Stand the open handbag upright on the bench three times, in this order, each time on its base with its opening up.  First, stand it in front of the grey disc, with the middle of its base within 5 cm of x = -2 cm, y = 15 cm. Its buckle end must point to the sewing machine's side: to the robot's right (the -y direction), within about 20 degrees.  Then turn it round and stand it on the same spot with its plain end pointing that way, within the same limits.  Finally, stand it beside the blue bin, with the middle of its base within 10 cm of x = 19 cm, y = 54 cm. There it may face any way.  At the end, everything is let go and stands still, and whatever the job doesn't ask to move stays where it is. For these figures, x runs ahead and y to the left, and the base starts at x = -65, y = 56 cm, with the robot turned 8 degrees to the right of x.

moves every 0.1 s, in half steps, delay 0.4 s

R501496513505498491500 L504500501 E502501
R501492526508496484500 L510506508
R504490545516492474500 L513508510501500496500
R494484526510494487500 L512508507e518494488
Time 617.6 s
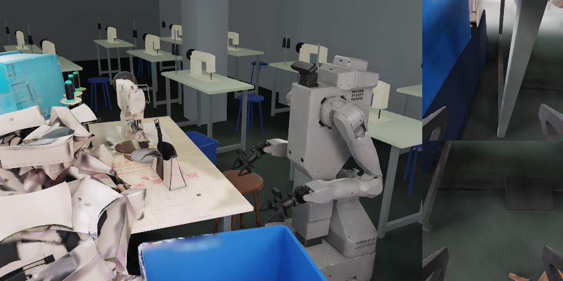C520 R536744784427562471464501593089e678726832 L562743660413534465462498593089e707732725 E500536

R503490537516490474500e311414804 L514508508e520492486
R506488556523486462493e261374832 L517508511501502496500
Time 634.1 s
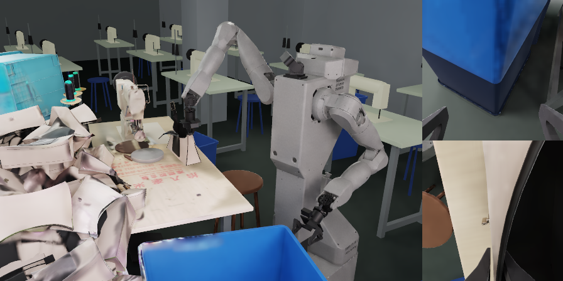C520 R471684772502600501404502471009e523549823 L598752624437554444433501575089e708696728 E454548

R498520502
R502526506
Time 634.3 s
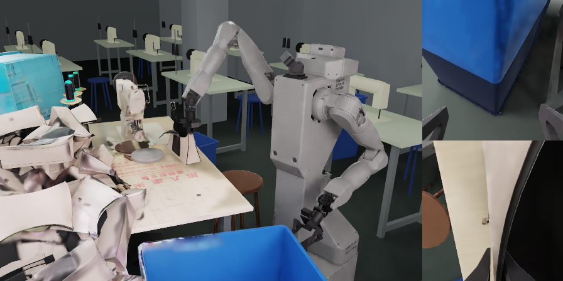C520 R472686777502600501404502471009e525549824 L598752624437554444433501575089e708696728 E454548

R503526508
R503522508
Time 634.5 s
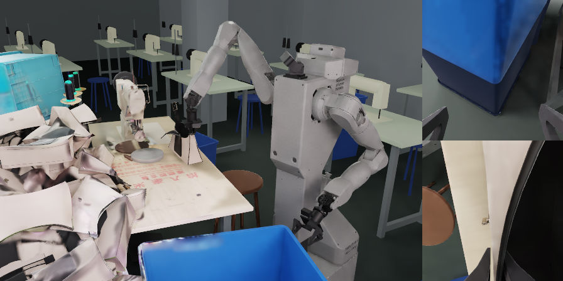C520 R473687780502600501404502472009e525549825 L598752624437554444434501575089e708696728 E454548

R500518504
R500518502
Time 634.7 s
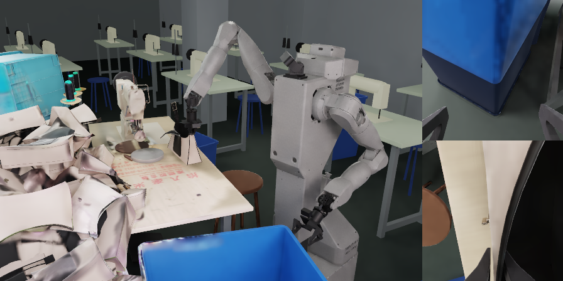C520 R472688779500600501404500471009e525549825 L598752624437554444434501575089e708696728 E454548

R498518500
R498518500
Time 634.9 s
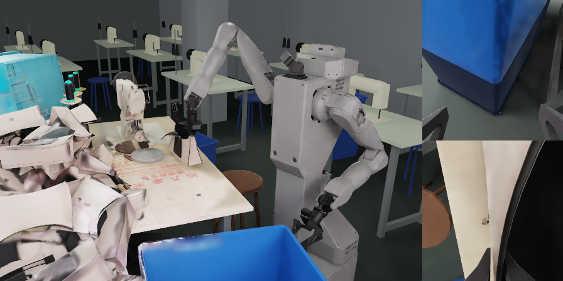C520 R473690780501600501404501471009e524550825 L598752624437554444434501575089e708696728 E454548

R498512500
R498506500500498500537
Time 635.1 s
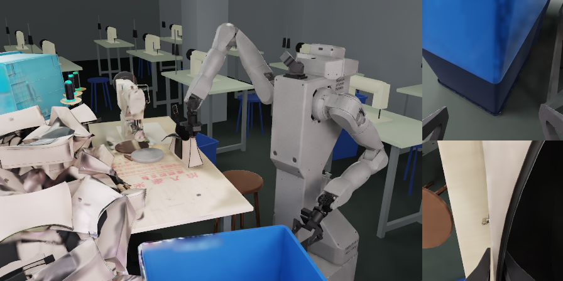C520 R474692781502600501404502471009e523551826 L598752624437554444434501575089e708696728 E454548

R498504502500498500537
R498504502500500500528
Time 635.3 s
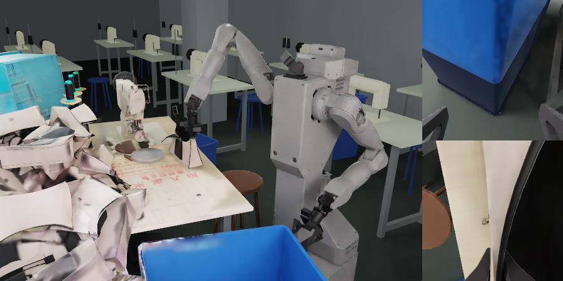C520 R474693781502600500404502471009e522552826 L598752624437554444434501575089e708696728 E454548

R502504502500500500508
R502504502
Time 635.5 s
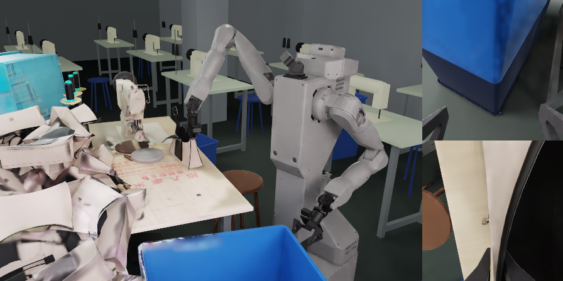C520 R474694780502600500404502471012e522553826 L598752624437554444434501575089e708696728 E454548

R502504502
hold
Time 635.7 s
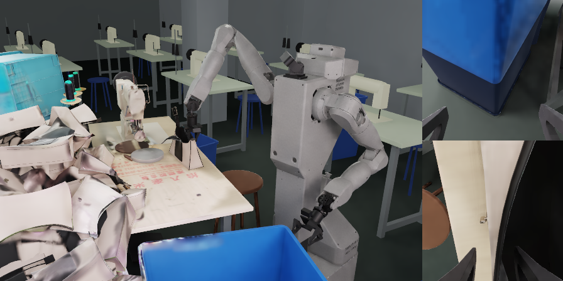C520 R473694780501600500405501470040e521553826 L598752624437554444434501575089e708696728 E454548

hold
hold
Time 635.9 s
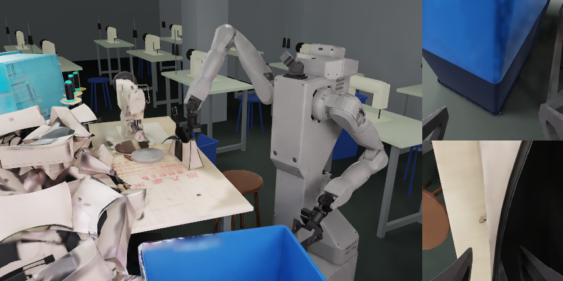C520 R473694780501600500405501470043e521553826 L598752624437554444434501575089e708696728 E454548

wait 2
R500502500500500500460
R500502500500500500460
R500502500500500500471
R498502498500500502491
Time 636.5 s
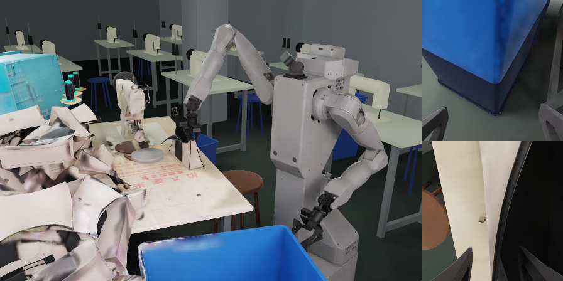C520 R473694780501600500405501470043e521553826 L598752624437554444434501575089e708696728 E454548

R498502500500500502492
R498502500500500500492
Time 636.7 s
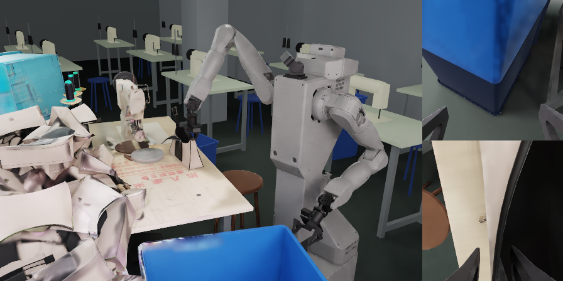C520 R473694781501600500405501470019e521553826 L598752624437554444434501575089e708696728 E454548

R498484498
R500466500
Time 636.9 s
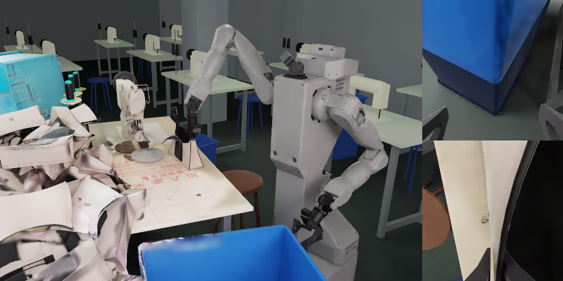C520 R474694781502600501405502470009e522553826 L598752624437554444434501575089e708696728 E454548

R500444502
R496430500
R496454500
R498480498
R502498496
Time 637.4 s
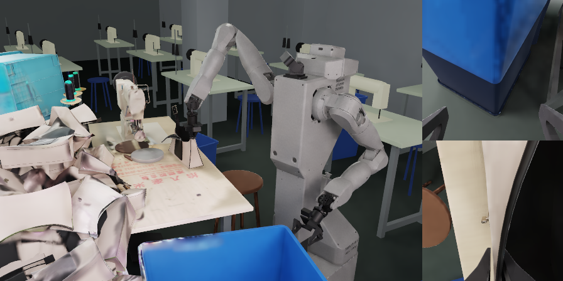C520 R474691781501600501405501470009e524550825 L598752624437554444434501575089e708696728 E454548

R504500496
R504500496
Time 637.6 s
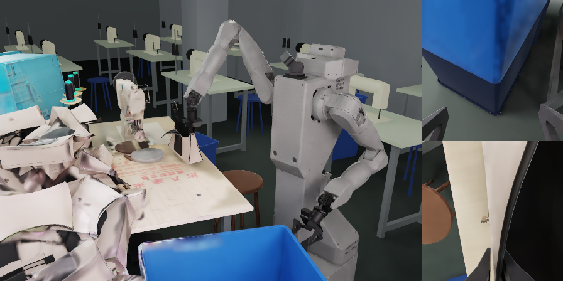C520 R473685782501600501405501470009e527547824 L598752624437554444434501575089e708696728 E454548

R502500496
hold
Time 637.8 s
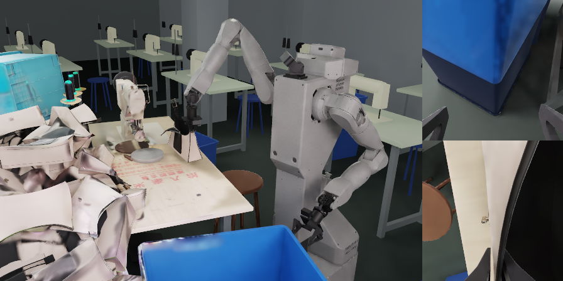C520 R473683782500600502405501470009e529545824 L598752624437554444434501575089e708696728 E454548

hold
hold
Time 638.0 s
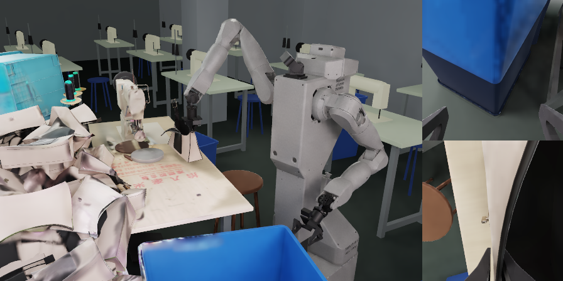C520 R473683782501600502405501470009e529545824 L598752624437554444434501575089e708696728 E454548

hold
R485502491500496500492
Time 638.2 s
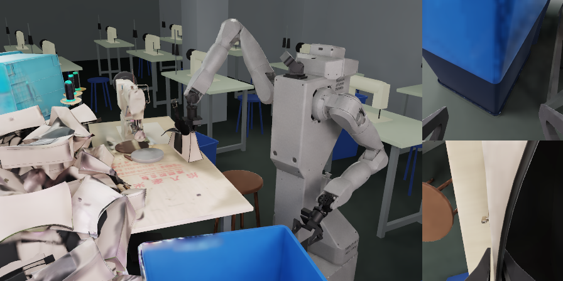C520 R473683781501600502405501470009e529545824 L598752624437554444434501575089e708696728 E454548

R473502482500490500492
R452504469500478502492
R446506468502472502492
R450508471502466500492
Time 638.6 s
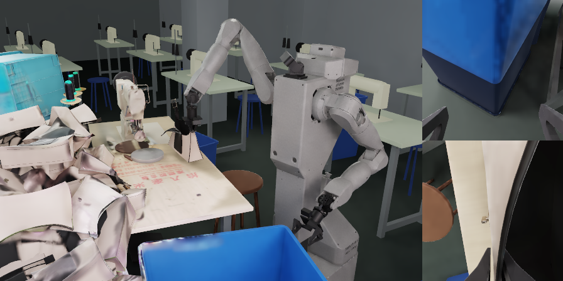C520 R473683781501600502405502470009e529546824 L598752624437554444434501575089e708696728 E454548

R459510479502462498492
R479510491502456498492
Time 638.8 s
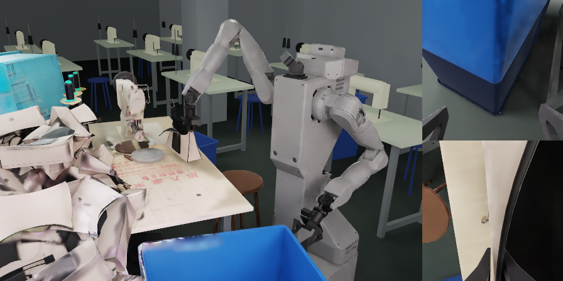C520 R469682777500600500406500465009e527547824 L598752624437554444434501575089e708696728 E454548

R492508501500448500492
R502506504500434500492e501508508
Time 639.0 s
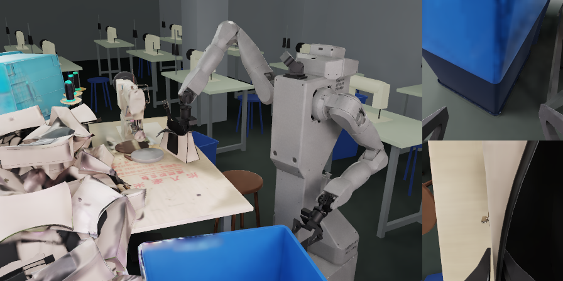C520 R463682773499600500411499454009e522549822 L598752624437554444434501575089e708696728 E454548

R500504504500426502492e503510512
R500502500500424500492
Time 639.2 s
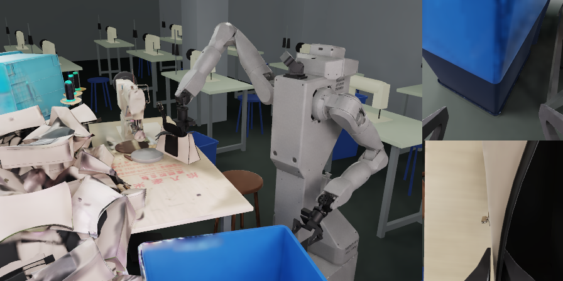C520 R460683771500600501419501441009e519550821 L598752624437554444434501575089e708696728 E454548

R502504498498422500492
R502504498498422500492
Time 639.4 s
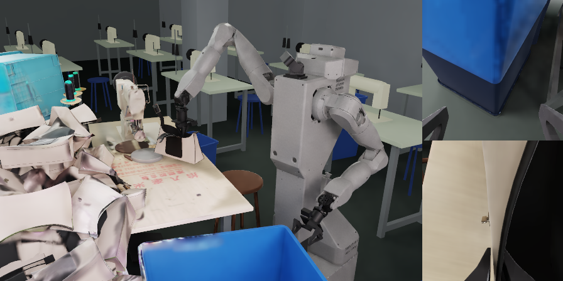C520 R460683771501600501434502425009e518551821 L598752624437554444434501575089e708696728 E454548

R500504498498424500492
R502504498500422500492
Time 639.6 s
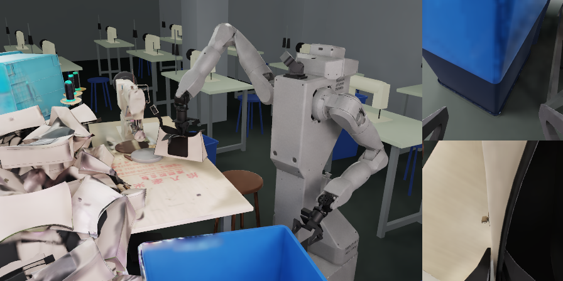C520 R460683772500600502458502409009e519551821 L598752624437554444434501575089e708696728 E454548

R502504496498422498492
R502504496498420498492
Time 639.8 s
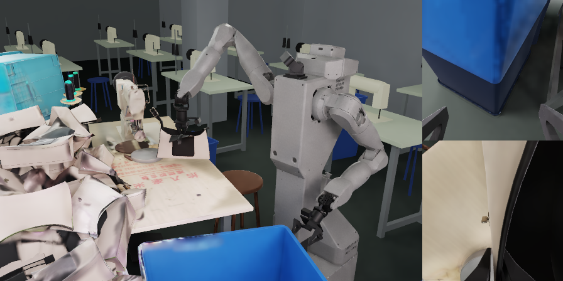C520 R460683772499600502486502401009e519553823 L598752624437554444434501575089e708696728 E454548

R500502496498416500492
R498502494498408500492e501524518
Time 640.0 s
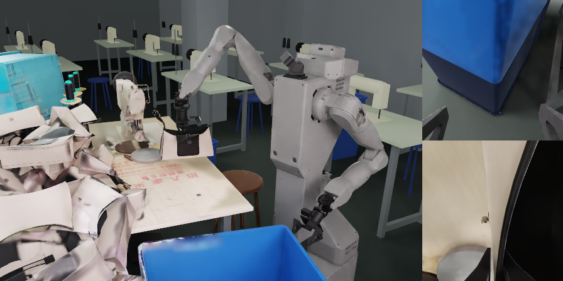C520 R460683772499600502515502401009e520556827 L598752624437554444434501575089e708696728 E454548

R500500494498398500492e497488486
R502500504502388500492e493452454
